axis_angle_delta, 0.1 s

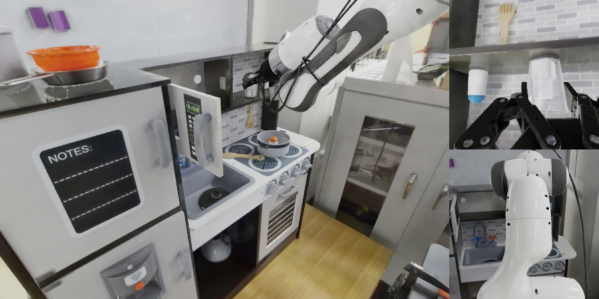R 794 -175 252, 83 -19 -53, 22 98 0, 50. Camera 238 455 458, 65 -58 -49, -68 -74 -3

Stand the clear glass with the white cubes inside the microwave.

position: -1.2 0.2 1.4; rotation: -0.94 -0.32 -0.08 0.1; gripper: 1.0
